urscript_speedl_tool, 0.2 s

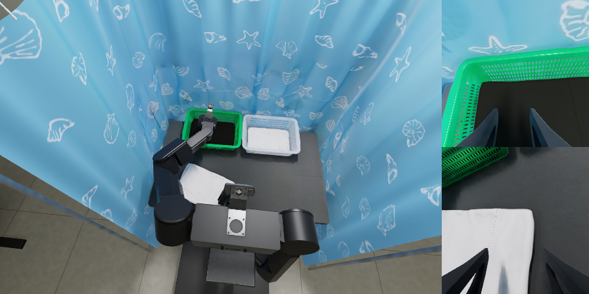R 62 1181 421, 0 62 79, 90 33 -26, 60. L -63 1084 843, -6 66 75, 98 18 -8, 34. Camera 1257, 1 86 51, 100 -2 0

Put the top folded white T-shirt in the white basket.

speedl(in_tool([-0.004, 0.001, -0.001, 0.00, 0.00, 0.00]), a=5) # right
rq_move(100) # right
speedl(in_tool([0.000, 0.000, 0.000, 0.00, 0.00, 0.00]), a=5) # left
rq_move(166) # left
